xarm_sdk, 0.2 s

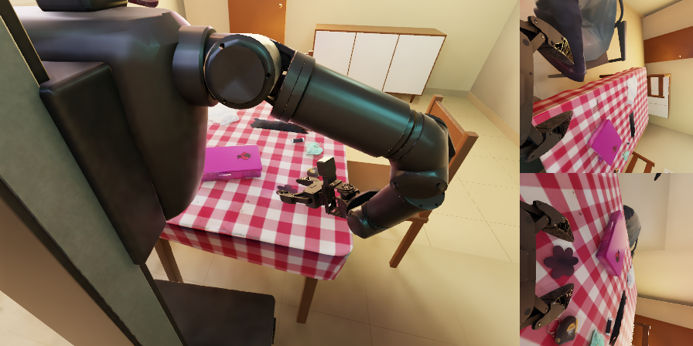R 325 -298 29, 62 69 -37, 74 -67 0, 86. L 267 429 202, 74 -35 -57, -40 -91 4, 92. Camera -355 -292 631, 77 10 -63, 13 -99 0
right.set_servo_cartesian([324.7, -298.3, 28.9, -179.4, -68.1, 47.1])
right.set_gripper_position(788)
left.set_servo_cartesian([266.7, 428.8, 201.8, 176.1, -54.9, -20.6])
left.set_gripper_position(850)

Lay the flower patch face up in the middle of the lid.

right.set_servo_cartesian([323.6, -298.0, 22.7, -179.3, -68.1, 46.9])
